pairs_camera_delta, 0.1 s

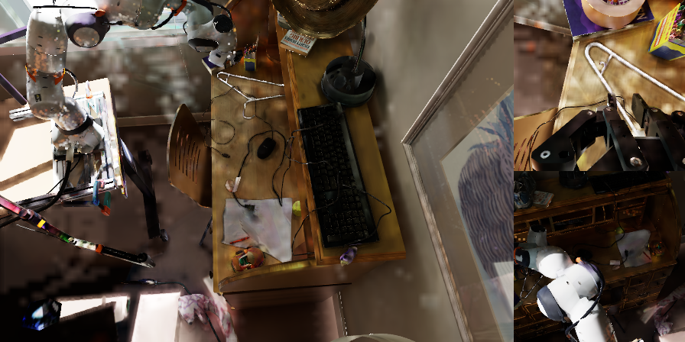R -128 -473 1523, -6 11 99, 96 -26 9, 22. Camera 1320, -1 -44 -90

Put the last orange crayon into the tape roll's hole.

position x=-3 y=+86 z=-45 rotation rx=-4.8 ry=-3.8 rz=-12.4 grip=+1
